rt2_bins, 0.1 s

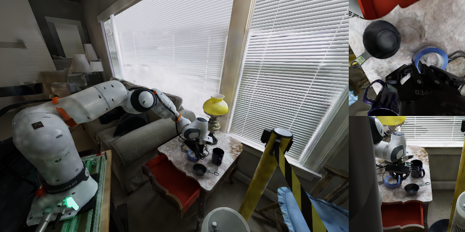R 693 119 19, 0 0 -100, -17 99 0, 17. Camera 254 -460 744, 35 82 -45, 92 -39 0

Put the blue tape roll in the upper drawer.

0 128 128 135 128 128 128 254
